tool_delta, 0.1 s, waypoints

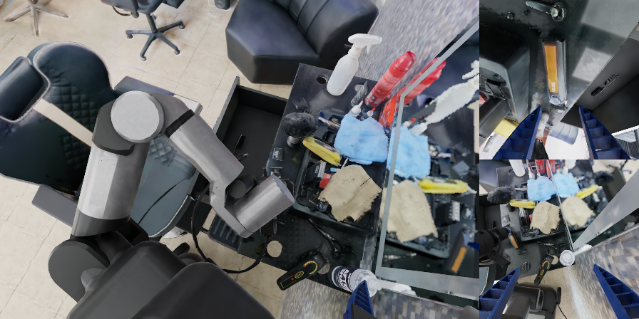R 225 414 -78, 32 80 50, 86 -3 -51, 102. L 98 735 190, 22 89 39, -97 22 5, 52. Camera 985, 0 94 34, 100 0 0

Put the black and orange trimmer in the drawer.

L504496499501500499501
